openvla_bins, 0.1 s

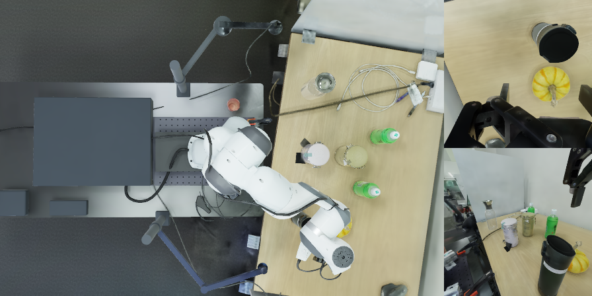R 376 351 1720, 0 5 100, 35 -94 4, 88. Camera 2013, 3 -1 -100

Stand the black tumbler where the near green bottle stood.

132 134 127 129 128 128 255
